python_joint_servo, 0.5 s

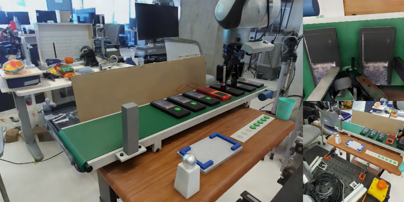R joints -15 46 -6 -88 4 134 -22, 661 -246 66, -2 -2 -100, 1 100 -2, 64. Camera 251 422 295, 75 -55 -37, -59 -81 2
arm.servo_j([-0.263, 0.809, -0.105, -1.534, 0.065, 2.333, -0.380])
arm.gripper.move(0.064)

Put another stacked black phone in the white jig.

arm.servo_j([-0.264, 0.820, -0.104, -1.513, 0.090, 2.330, -0.422])
arm.gripper.move(0.063)
